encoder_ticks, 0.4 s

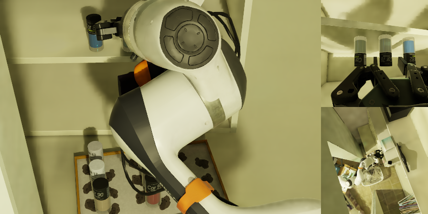R joints 26 64 106 -51 -100 124 23, 784 -418 1060, 82 -38 -42, 43 90 1, 47. Camera 169 65 1504, 57 -52 -63, -68 -74 -1
2349,2781,3249,1463,907,3462,2305,47

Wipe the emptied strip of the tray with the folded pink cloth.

2118,2775,3300,1164,905,3438,2439,47
